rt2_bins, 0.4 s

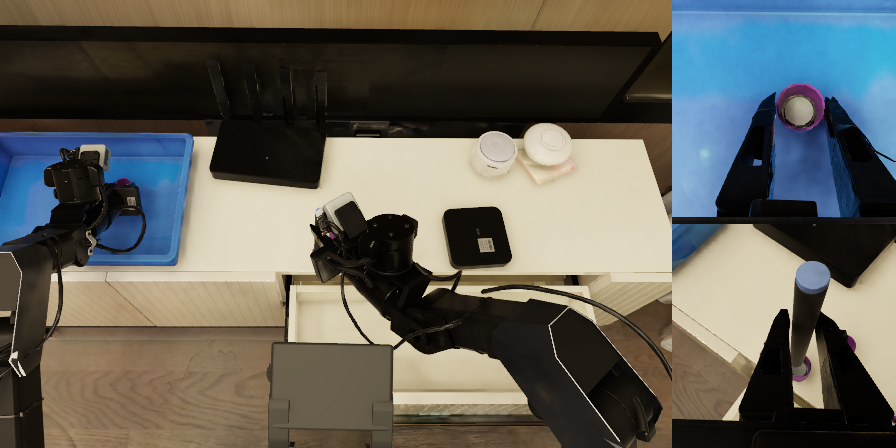R 491 19 148, 71 54 -45, 58 -81 -4, 14. L 615 389 33, 76 4 -64, 5 -100 0, 26. Camera 150 1 854, 44 0 -90, 3 -100 2

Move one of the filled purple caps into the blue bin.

0 128 128 128 128 128 128 255 128 127 128 128 127 128 201
